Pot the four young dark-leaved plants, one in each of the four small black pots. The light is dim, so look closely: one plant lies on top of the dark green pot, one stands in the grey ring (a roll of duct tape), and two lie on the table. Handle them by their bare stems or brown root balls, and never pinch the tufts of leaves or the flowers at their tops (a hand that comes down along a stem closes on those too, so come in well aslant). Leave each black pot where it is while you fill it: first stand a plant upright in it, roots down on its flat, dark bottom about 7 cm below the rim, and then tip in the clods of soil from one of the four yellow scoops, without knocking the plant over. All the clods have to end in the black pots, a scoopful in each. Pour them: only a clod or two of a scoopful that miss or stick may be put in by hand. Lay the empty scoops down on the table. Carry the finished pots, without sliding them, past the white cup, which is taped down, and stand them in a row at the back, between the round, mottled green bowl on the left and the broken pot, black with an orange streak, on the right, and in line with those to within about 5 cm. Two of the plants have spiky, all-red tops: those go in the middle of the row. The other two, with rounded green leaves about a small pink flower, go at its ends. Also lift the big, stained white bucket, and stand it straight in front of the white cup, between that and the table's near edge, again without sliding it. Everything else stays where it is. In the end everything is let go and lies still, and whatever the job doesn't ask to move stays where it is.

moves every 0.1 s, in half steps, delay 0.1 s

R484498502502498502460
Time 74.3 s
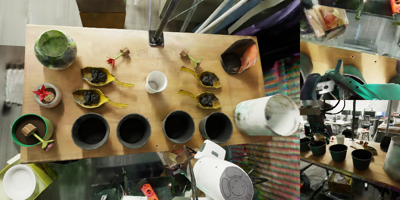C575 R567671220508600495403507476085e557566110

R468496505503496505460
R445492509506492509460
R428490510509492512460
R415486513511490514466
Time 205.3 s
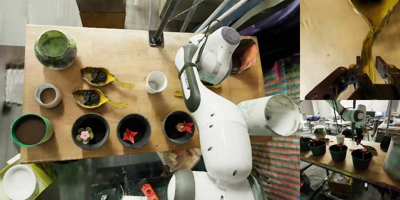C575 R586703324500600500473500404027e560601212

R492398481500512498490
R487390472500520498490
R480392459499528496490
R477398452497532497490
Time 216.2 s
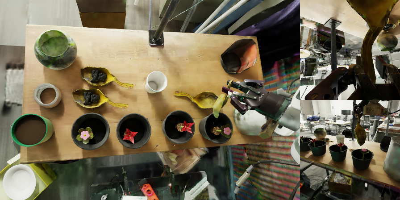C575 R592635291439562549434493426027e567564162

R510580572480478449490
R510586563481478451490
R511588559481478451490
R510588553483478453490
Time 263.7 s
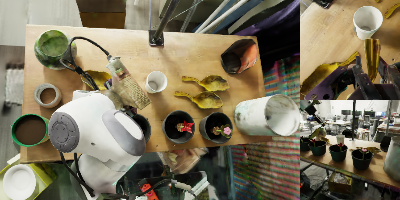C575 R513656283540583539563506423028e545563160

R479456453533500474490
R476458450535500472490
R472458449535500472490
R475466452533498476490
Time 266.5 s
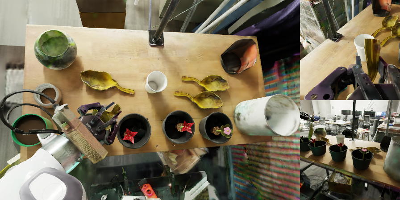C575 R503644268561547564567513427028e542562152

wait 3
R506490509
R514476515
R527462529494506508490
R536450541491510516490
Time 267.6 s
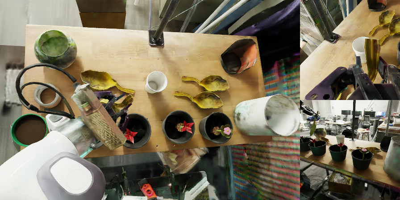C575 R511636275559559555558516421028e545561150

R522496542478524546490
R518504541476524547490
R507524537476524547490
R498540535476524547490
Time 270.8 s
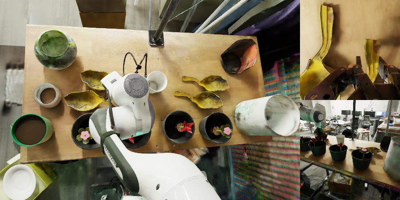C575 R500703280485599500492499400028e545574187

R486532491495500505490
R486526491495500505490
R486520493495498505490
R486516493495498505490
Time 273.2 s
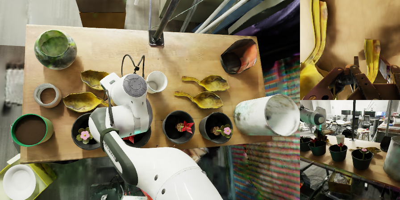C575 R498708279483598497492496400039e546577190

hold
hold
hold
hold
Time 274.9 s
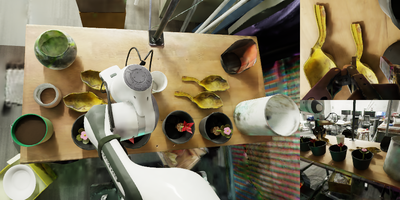C575 R498686276484599495479492403042e546569178

R482426457487552489500
R482440457487554489500
R485462462489548488500
R491478469491540490500
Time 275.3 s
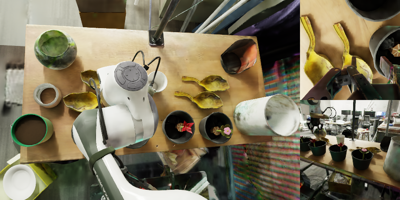C575 R495674270486599491456486411042e546566172

R495488477492534492500
R498492482494530491500
R498496482494530493500
R496494482494528493500
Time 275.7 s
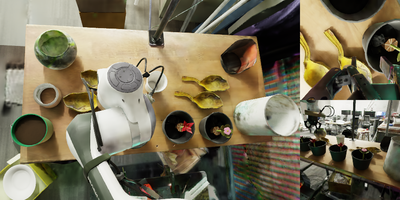C575 R493672266487599488443483420042e546566170

R496494484496522493500
R498494490499516494500
R499496494501510496500
R501496496501508496500
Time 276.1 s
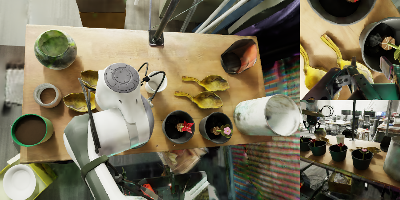C575 R492672264488598487436482425042e546565170

R503496497501506496500
R503496497501506496500
R503496497
R506498499
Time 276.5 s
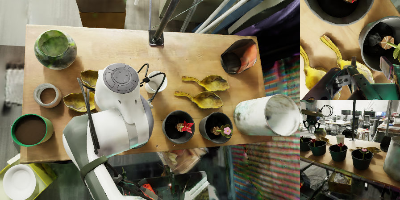C575 R492672264488598487434482427042e545565169

R506500499
R506502499
R504504499
R503504497
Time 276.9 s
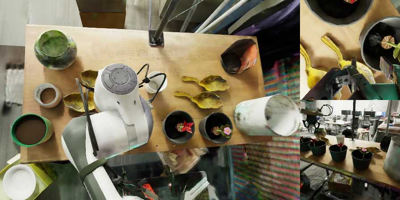C575 R492671264489599488433484427042e545565169

hold
hold
hold
hold
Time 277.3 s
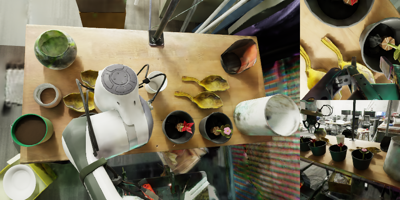C575 R493672264490599487433484427042e545565169

hold
R498512500500500502487
R496524499500500502487
R493546497500500502491
R492564500
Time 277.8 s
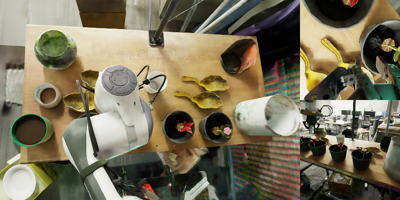C575 R493673263490599487433484427029e545565169

R488576501
R486576503
R487562507
R488552509
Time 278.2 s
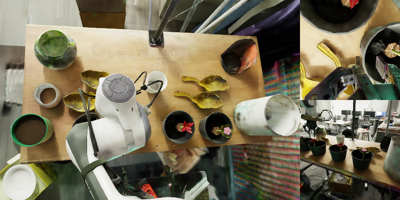C575 R493682261490599487433484428029e545566170

R488542511
R488536511
R488532511
R488530511
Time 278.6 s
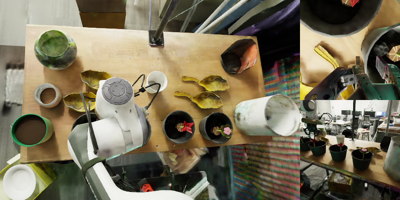C575 R492687261490599487433483428029e544567173

R488530511
R488530511
R490532510
R490528510
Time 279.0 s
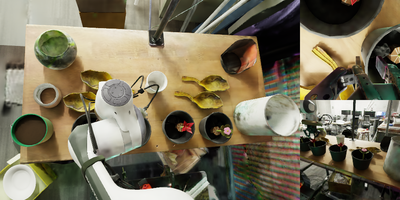C575 R492690260490599487433483428029e544567174

R491522512
R491516512
R491512512
R491512512
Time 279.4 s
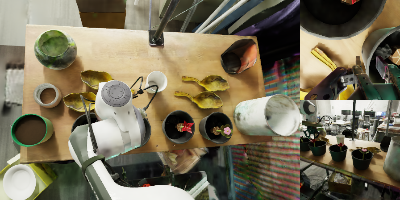C575 R492691260490599487433483428029e544568175

R491512512
R492510510
R494508508
R495504507
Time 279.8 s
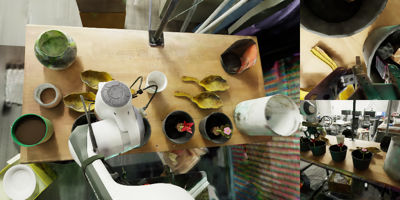C575 R491692261489599488433484427029e543568175

R495500505
R497496505
R497496503
R498496500
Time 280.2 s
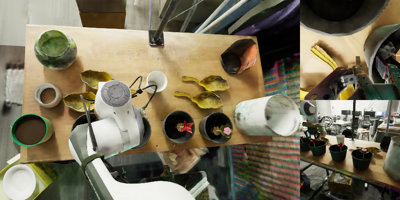C575 R491693262489599488433484427029e543569176

hold
hold
hold
hold
R502500500500500498471
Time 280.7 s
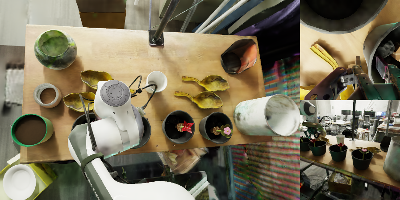C575 R490693262489599488433484427029e543569176

R502500500500500498471
R502500498500500500475
R502500498500500500485
R502500498500500500494
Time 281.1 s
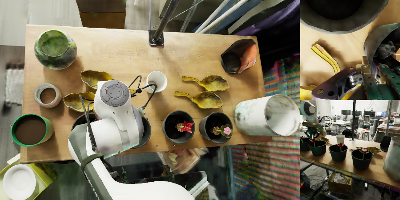C575 R490693262489599488434484427005e543569176

R502500500500502500495
R502500500500502500495
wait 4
R502484500
R502468500
R502440500
R500414500
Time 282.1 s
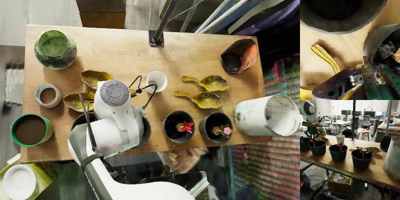C575 R491692262489599488433484428005e543568175

R500390498500510500496
R498376498500520500496
R498394517500534502496
R500414537500544502496
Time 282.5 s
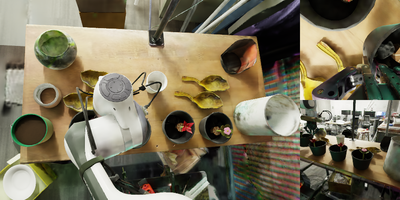C575 R491680263490599489428485433005e544566172

R501442559501550504496
R500462574499552504496
R501476584497554505496
R499484593497554505496
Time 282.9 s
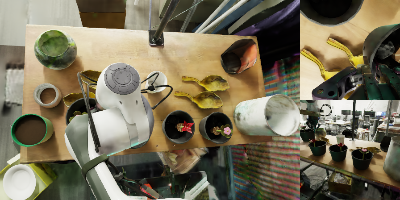C575 R493672271487599494413486453005e545566171

R496488597497554503496
R494488600497554503496
R495488602498554502496
R495490604498552500496
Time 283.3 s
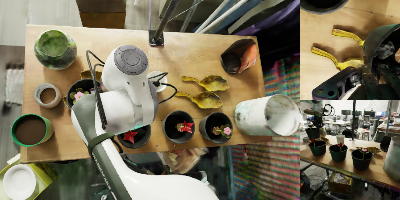C575 R494671284484599497403484481005e545570179

R497490603500552500496
R495490604500552500496
R495492602500552498496
R493492602500552498496
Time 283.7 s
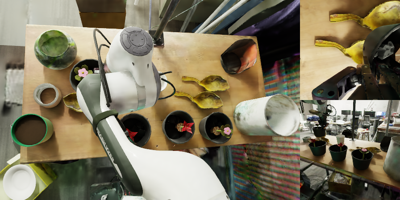C575 R495671298484599502402483509005e544575187

R492494600500552498496
R493494602500552498496
R492498600500552498496
R492500598500552498496
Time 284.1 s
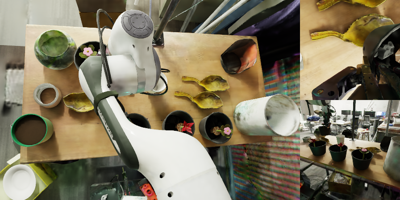C575 R496672311485599505409484537005e541582195

R490514582500550498496
R488526566502548498496
R485540542502536498496
R483548526502524498496
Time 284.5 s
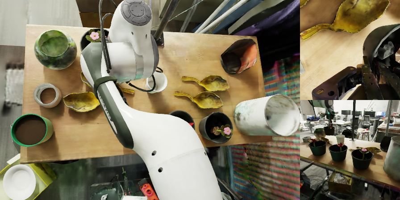C575 R497676321486599508422484561005e539589202

R484546520503512497496
R486542518506504499496
R487524515508500498496
R489520513508498498496
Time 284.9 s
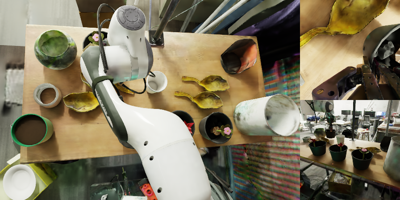C575 R497685323488599507428486568005e537593205

R488516511506498499496
R489514507506498499496
R489510507506498499496
R489508507506498499496
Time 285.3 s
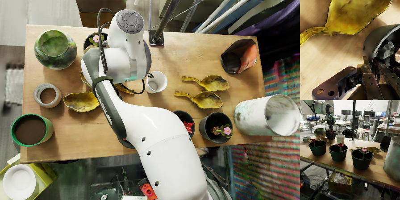C575 R497689324488599508428486568005e537595206

R489506505506498499496
R489508505506498499496
R489508505506498499496
R491510504506496499496
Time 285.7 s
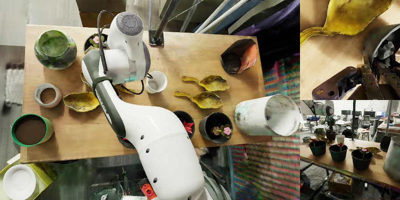C575 R497692324488599508428486568005e537596207

R490508502506496499496
R490508502506496499496
R490508500504496499496
R491506498
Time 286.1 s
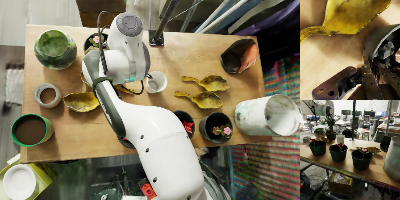C575 R497692324488599509428485568005e537596207

R491506498
R491506498
R491506498
R493506497
R495504495
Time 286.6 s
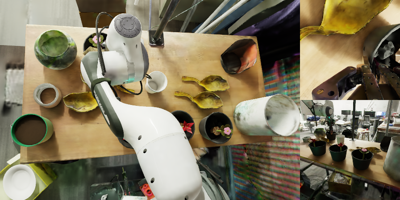C575 R496692325488599510428484567005e536596206

R497504495
R497504495
R497504495
R497502495500500500525
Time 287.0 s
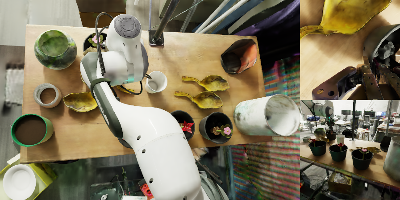C575 R496692325488599511427484567005e535596206

R496502493500500500525
R497502495500500500522
R500494502500500500513
R506488507
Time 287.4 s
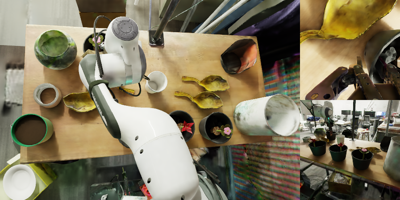C575 R494695323488599510427485566028e535596206

R508486508
R506486507
R503490505
R500494502
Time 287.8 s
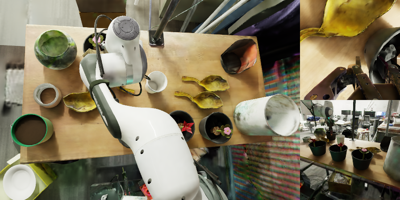C575 R495693324488599511427484567029e535596206

hold
hold
hold
R501486496
R503472493
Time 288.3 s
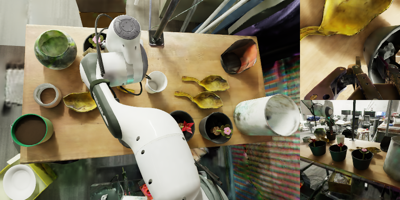C575 R496693325488599511427484567029e535595206

R506446490
R509426486
R523424468498496498500
R536430453497492495500
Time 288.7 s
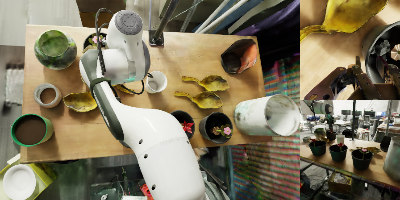C575 R496686324488599511427484567029e536593204

R551454435496488493500
R564478420495484489500
R570492410495482487500
R575498405494482485500
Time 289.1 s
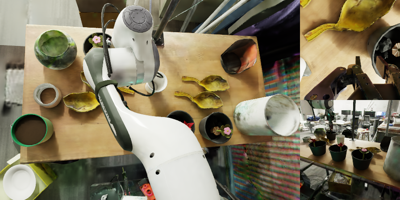C575 R502678318489599508423486563029e539586199

R575496405494482485500
R577494405497482486500
R575492407497482486500
R577492406497482486500
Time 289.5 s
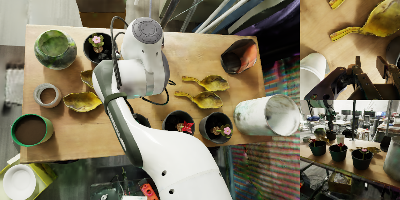C575 R511677307493600504417492556029e542579192

R576492409499482486500
R574492409499482486500
R574492411499482486500
R572490412499482486500
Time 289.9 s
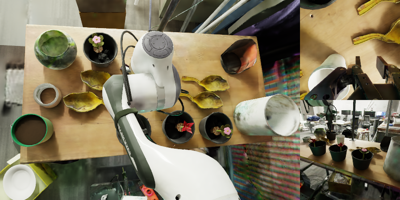C575 R521676296498600501413498549029e545572183

R573490414499480488500
R573490414499480488500
R575490413499480488500
R575490413499482486500
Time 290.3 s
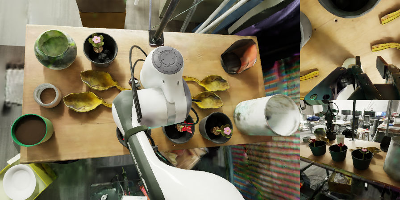C575 R530675285503600498409504541029e548567175

R573490414499482486500
R571490416499482488500
R553492437500486490500
R550492441500486492500
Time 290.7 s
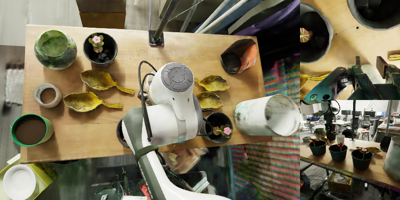C575 R539674274508600496406509533029e551564166

R547492446500486492500
R546494449500486490500
R538494459500490492500
R533494464500492492500
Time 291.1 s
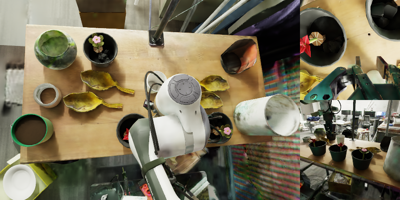C575 R545673268511599496405512527029e553562160

R532494468503492493500
R530496471503492493500
R529496473503494493500
R528496477503494493500
